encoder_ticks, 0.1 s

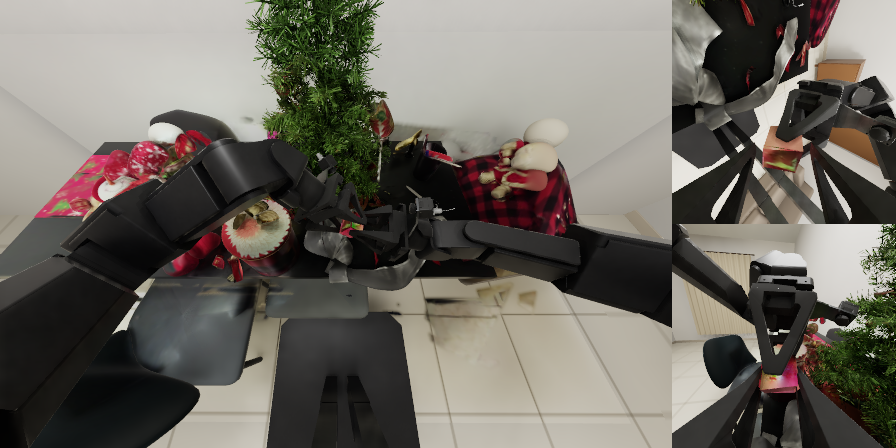R joints -37 47 78 -110 -43 18 -23, 401 -16 234, 13 98 14, 99 -13 -1, 35. L joints 45 -28 -54 124 113 63 -57, 401 -3 239, -20 -71 -68, -12 -67 73, 61. Torso joints 49. Base. Camera 220 22 559, 49 0 -87, 0 -100 0
1622,2585,2941,798,1558,2247,1790,35,2561,1724,1432,3462,3330,2768,1397,61,49,0,0,2048

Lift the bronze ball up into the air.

1622,2601,2941,798,1565,2269,1759,30,2562,1718,1441,3467,3345,2768,1376,62,49,0,0,2048
